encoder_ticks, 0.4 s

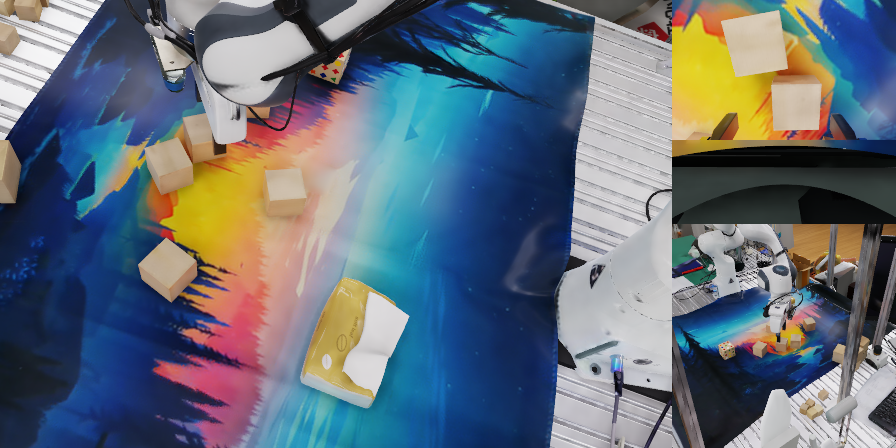R joints -4 25 1 -117 0 142 3, 596 -35 78, -1 0 -100, 62 -78 -1, 81. Camera 390 431 738, 0 -50 -87, -94 -30 18
2005,2335,2054,717,2046,3663,2087,81

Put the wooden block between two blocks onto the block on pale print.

1998,2352,2058,734,2040,3669,2060,81
